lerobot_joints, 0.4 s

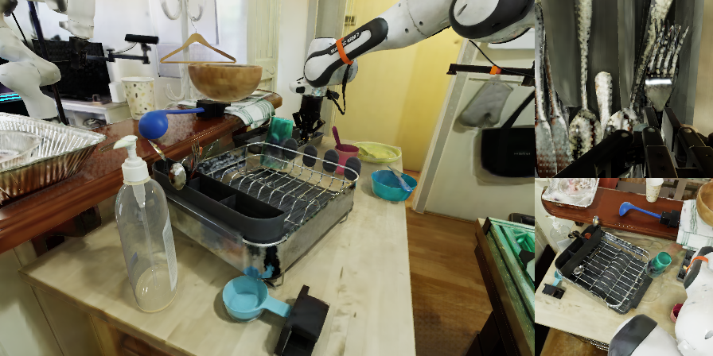R joints -32 49 3 -73 -3 129 -107, 679 -382 53, 11 -6 -99, -97 20 -12, 9. Camera 391 614 380, 36 -82 -44, -91 -42 4
{"j1.pos": -31.8, "j2.pos": 48.8, "j3.pos": 3.5, "j4.pos": -73.4, "j5.pos": -2.7, "j6.pos": 129.4, "j7.pos": -106.6, "grip.pos": 11}

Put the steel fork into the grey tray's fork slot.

{"j1.pos": -31.9, "j2.pos": 48.9, "j3.pos": 3.4, "j4.pos": -73.1, "j5.pos": -2.7, "j6.pos": 129.2, "j7.pos": -106.7, "grip.pos": 26}
